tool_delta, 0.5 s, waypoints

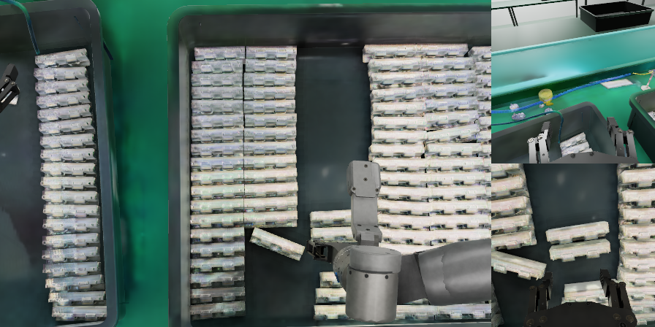R 145 958 68, 0 97 23, 100 2 -6, 62. L -331 721 273, 21 29 93, 98 -1 -22, 72. Camera 1046, 0 98 20, 100 0 0

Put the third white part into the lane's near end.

R479400502492494535502
